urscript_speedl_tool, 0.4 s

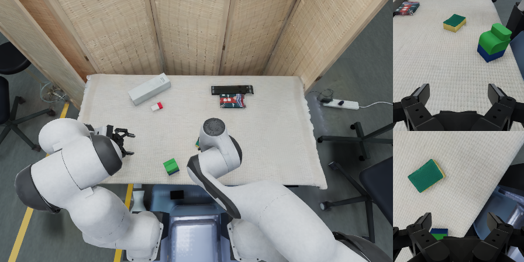R 59 895 266, 0 100 2, 47 2 -88, 85. L -317 988 349, 78 63 4, 5 1 -100, 85. Camera 1104, 1 92 40, 100 -1 0

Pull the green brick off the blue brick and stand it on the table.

speedl(in_tool([-0.122, -0.049, 0.058, 0.00, 0.00, 0.00]), a=5) # right
rq_move(0) # right
speedl(in_tool([-0.075, -0.029, 0.048, 0.00, 0.45, -0.01]), a=5) # left
rq_move(0) # left
